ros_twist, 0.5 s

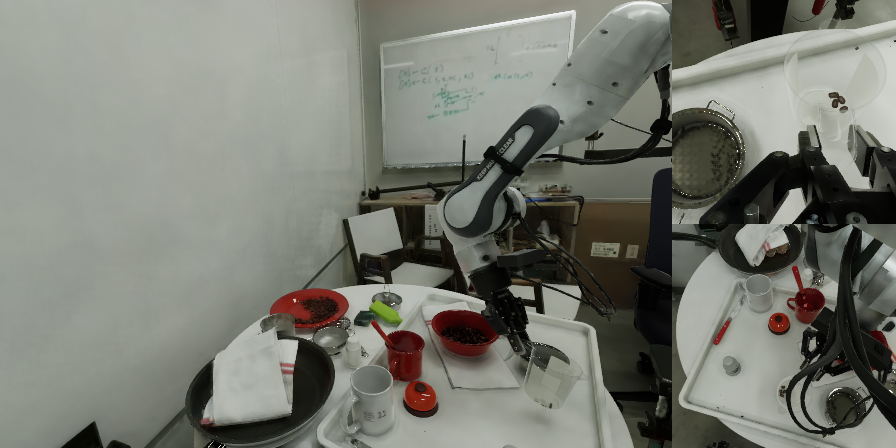R 421 -84 123, -52 32 -79, 34 93 15, 26. Camera 397 580 546, 55 -80 -25, -83 -55 -6

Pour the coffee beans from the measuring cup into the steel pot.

twist: {linear: {x: 0.005, y: -0.006, z: 0.034}, angular: {x: 0.13, y: -0.51, z: 0.78}}
gripper: {position: 0.000}
